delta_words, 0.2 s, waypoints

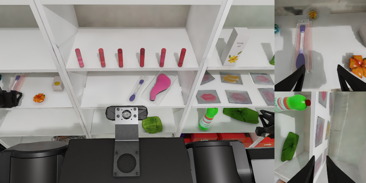R 533 655 436, -20 38 90, -8 -92 37, 21. L -546 658 532, 3 60 80, 100 0 -4, 60. Camera 715, 1 76 65, 100 -1 0

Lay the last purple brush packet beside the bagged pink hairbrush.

R right 0 tipaway 0 open 1 L left 42 down 1 away 48 tipaway 1 ccw 2 open 1
